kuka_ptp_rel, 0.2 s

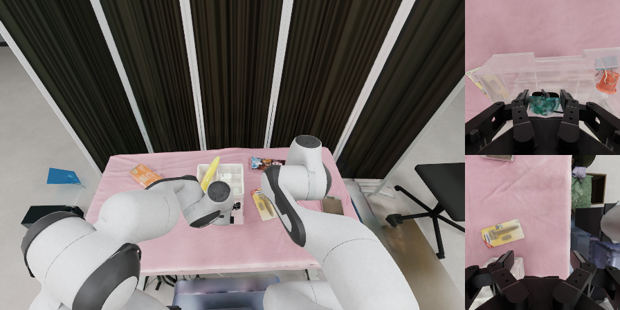R joints -1 -41 0 -153 1 112 46, 329 -252 305, 0 2 -100, -100 4 0, 85. L joints -25 -9 -10 -154 28 162 80, 396 -16 174, 36 -3 -93, 9 100 0, 47. Camera -129 -37 1082, 68 -2 -73, -3 -100 -1

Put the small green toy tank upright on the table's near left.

L: PTP_REL {A1 -1.27, A2 -2.45, A3 0.69, A4 0.76, A5 -2.92, A6 -3.08, A7 2.67}
L: GRIP(6.8)
